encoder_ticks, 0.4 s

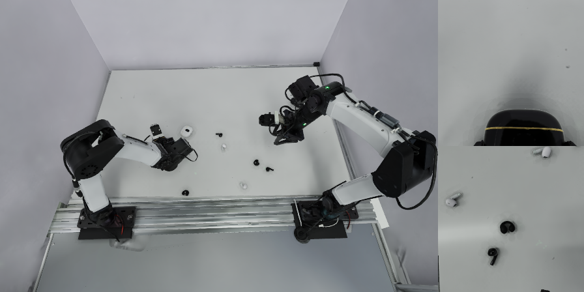R joints 25 81 69 -66 -25 -56, 221 -218 183, -2 46 -89, 99 -9 -7, 41. L joints -53 108 44 -9 -56 -68, 301 232 34, 77 36 -53, 40 -91 -4, 54. Camera -197 -12 876, 49 0 -87, -3 -100 -2
2333,2971,2830,1298,1761,1405,41,1445,3279,2547,1950,1405,1278,54

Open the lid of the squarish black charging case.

2369,3039,2942,1255,1788,1638,41,1399,3305,2599,2150,1399,1497,43
